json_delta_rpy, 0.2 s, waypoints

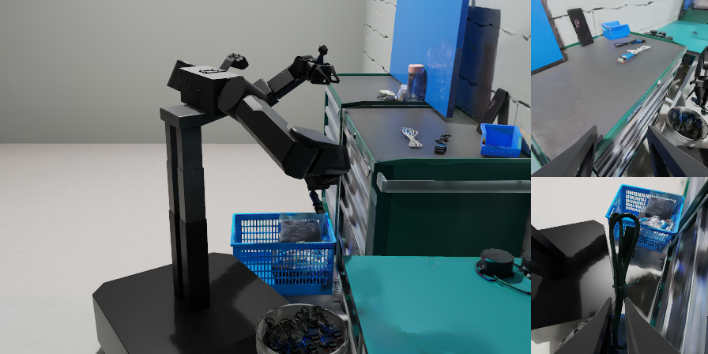R 320 -291 -148, 12 71 -69, 98 -19 -4, 13. L 639 18 123, 11 -94 -31, -99 -12 0, 48. Base. Camera -711 -1653 509, 50 80 -34, 85 -53 0

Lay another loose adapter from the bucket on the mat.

{"right": {"position": {"x": 53.3, "y": 11.6, "z": 146.0}, "rotation": {"roll": -12.3, "pitch": 2.9, "yaw": -1.7}, "grip": 0.00}, "left": {"position": {"x": -0.1, "y": 0.0, "z": 0.1}, "rotation": {"roll": -0.5, "pitch": -0.2, "yaw": -0.7}}}
